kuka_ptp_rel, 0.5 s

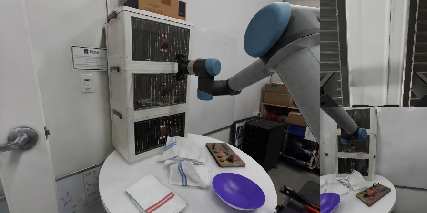R joints -202 -50 77 -207 -67 90, 874 -102 548, 100 2 -1, -1 -1 -100, 85. Camera 130 501 538, 80 -55 -23, -57 -82 1

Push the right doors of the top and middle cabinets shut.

PTP_REL {A1 -0.18, A2 -16.22, A3 26.17, A4 -9.94, A5 0.18, A6 0.00}
